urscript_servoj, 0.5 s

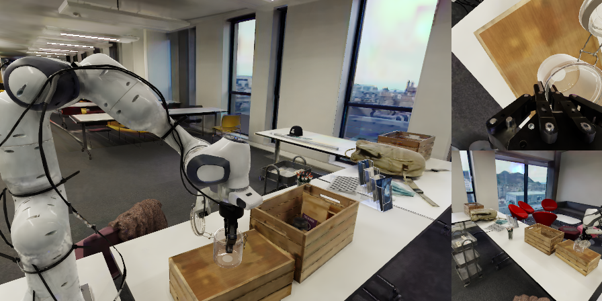R joints -4 -3 -20 -137 -1 133 11, 443 -193 213, -2 1 -100, 55 84 0, 10. Camera 22 -729 705, 57 78 -26, 81 -59 3
servoj([-0.0723, -0.0536, -0.3424, -2.3860, -0.0100, 2.3187, 0.1881])
rq_move(226)

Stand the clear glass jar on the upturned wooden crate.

servoj([-0.0775, -0.0431, -0.3481, -2.3770, -0.0095, 2.3319, 0.1826])
rq_move(147)
